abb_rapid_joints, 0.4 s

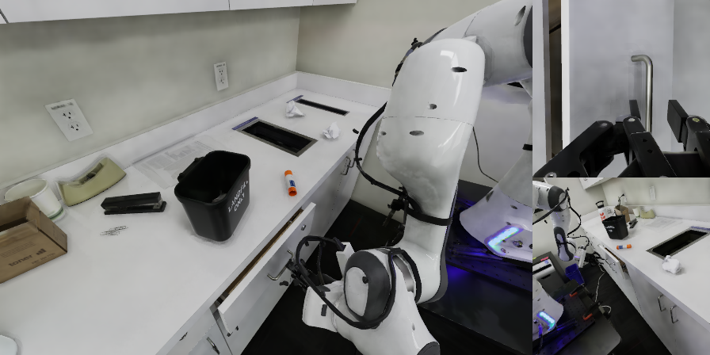R joints 20 56 33 -113 -101 104 53, 462 330 -105, 69 -42 -59, -60 12 -79, 32. Camera 394 622 487, 35 -68 -65, -89 -46 0
MoveAbsJ [20.4,55.8,33.4,-113.5,-101.5,104.0,53.3], vmax, fine, tool0;
g_MoveTo 31.8;

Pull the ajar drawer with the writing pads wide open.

MoveAbsJ [20.3,58.1,32.3,-110.7,-103.4,105.0,52.4], vmax, fine, tool0;
g_MoveTo 31.9;
